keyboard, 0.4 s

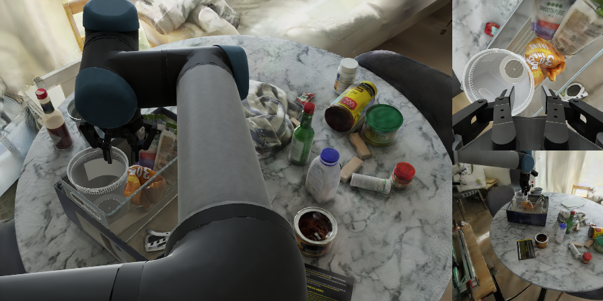R -198 612 518, -12 99 -5, 99 13 6, 36. Camera 806, 0 76 65, 100 0 0

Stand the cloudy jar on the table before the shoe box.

> a1 f21
